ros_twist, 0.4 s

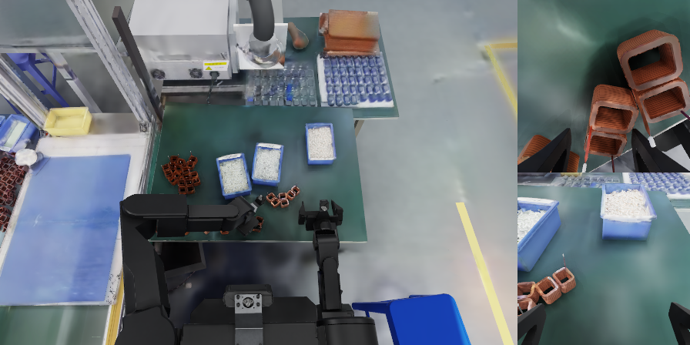R 439 -227 91, 92 1 -39, 2 -100 3, 99. L 381 40 24, -4 5 -100, -70 -71 0, 49. Camera 29 -21 1175, 44 0 -90, -1 -100 0

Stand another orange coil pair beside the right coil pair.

right_twist: {linear: {x: 0.000, y: 0.000, z: 0.000}, angular: {x: 0.00, y: 0.00, z: 0.00}}
right_gripper: {position: 0.099}
left_twist: {linear: {x: 0.003, y: -0.004, z: 0.120}, angular: {x: -0.13, y: -0.13, z: 0.00}}
left_gripper: {position: 0.070}
